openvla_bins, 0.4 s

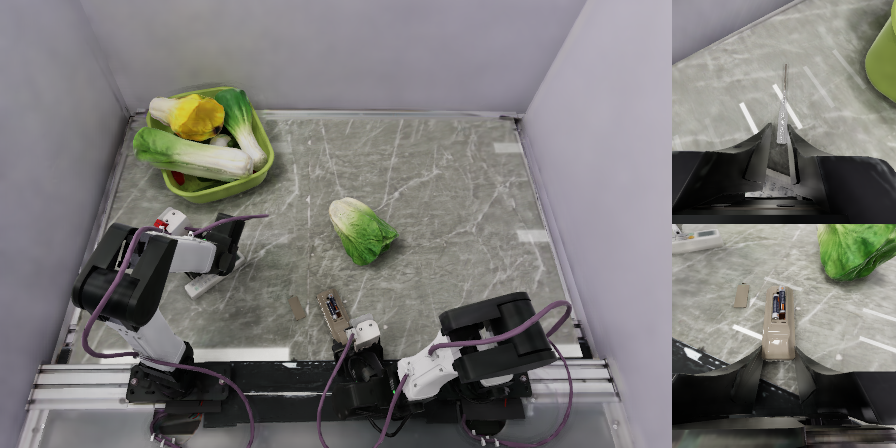R 23 247 962, -39 -59 71, 92 -33 23, 49. L -361 81 1042, -78 -10 61, 49 -72 50, 26. Camera 969, 3 -51 -86

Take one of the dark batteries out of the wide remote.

128 128 128 128 128 128 113 135 121 113 124 132 129 77
